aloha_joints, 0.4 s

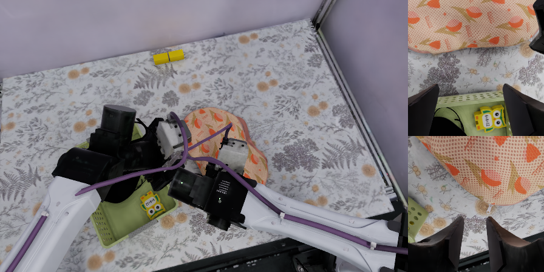R joints 54 101 78 -62 24 81, 228 -56 109, 38 -16 -91, -47 -88 -3, 30. L joints -29 101 82 -40 36 37, 323 35 158, 8 -71 -69, -98 -20 9, 76. Camera 149 -3 772, 33 -8 -94, -24 -97 0
[-0.502, 1.770, 1.426, -0.692, 0.630, 0.650, 0.86, 0.934, 1.754, 1.359, -1.075, 0.416, 1.410, 0.34]

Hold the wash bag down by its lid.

[-0.502, 1.770, 1.426, -0.697, 0.636, 0.652, 0.87, 1.055, 1.831, 1.349, -1.192, 0.588, 1.705, 0.34]
